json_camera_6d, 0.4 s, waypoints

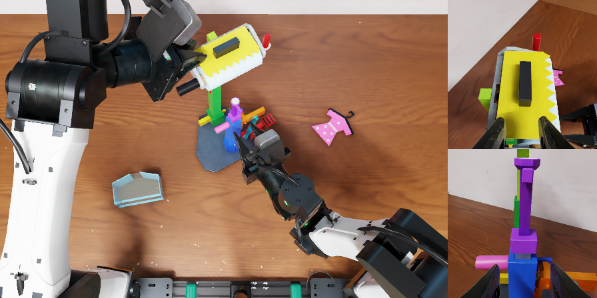R 44 -33 781, -50 -80 34, 86 -48 14, 34. L -44 -145 566, 73 -28 63, 52 82 -24, 23. Camera 909, 0 -33 -94
{"right": {"position": [0.044, -0.033, 0.781], "rotation": [-0.051, -0.359, -0.932, 0.865, -0.483, 0.139], "gripper": 0.034}, "left": {"position": [-0.044, -0.145, 0.566], "rotation": [0.443, -0.505, -0.741, 0.525, 0.816, -0.242], "gripper": 0.023}}

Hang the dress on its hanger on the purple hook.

{"right": {"position": [0.048, -0.037, 0.746], "rotation": [0.011, -0.293, -0.956, 0.867, -0.473, 0.156], "gripper": 0.034}, "left": {"position": [-0.044, -0.145, 0.566], "rotation": [0.443, -0.505, -0.741, 0.524, 0.816, -0.243], "gripper": 0.023}}
